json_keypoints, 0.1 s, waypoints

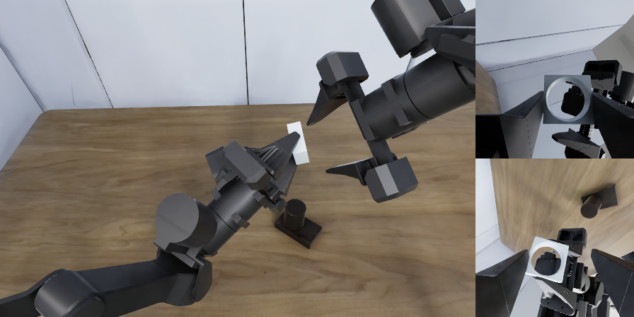R 257 -21 224, 27 55 -79, -79 -33 -51, 68. L 265 17 212, 58 -72 38, -35 20 91, 42. Camera -62 65 551, 67 8 -74, 4 -100 -6
{"right": {"points": [224.2, -87.1, 319.1, 292.0, -6.5, 246.8, 222.2, -35.8, 202.1]}, "left": {"points": [195.1, 103.0, 165.6, 254.2, 23.4, 240.0, 276.2, 10.8, 183.3]}}

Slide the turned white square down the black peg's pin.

{"right": {"points": [226.4, -83.2, 325.2, 294.3, -4.8, 250.3, 220.7, -30.7, 208.7]}, "left": {"points": [195.2, 103.1, 165.4, 261.6, 19.1, 220.5, 268.7, 15.1, 202.3]}}
